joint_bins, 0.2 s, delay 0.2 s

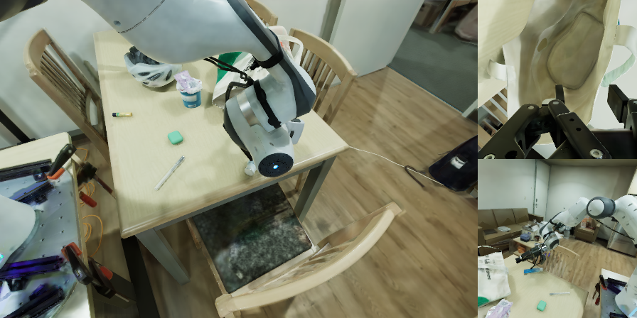R joints -15 51 4 -97 94 114 -92, 718 69 142, 46 85 -26, -41 46 79, 49. Camera 361 -421 590, 31 55 -78, 87 -49 0

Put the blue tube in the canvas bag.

130 118 122 115 124 141 111 149
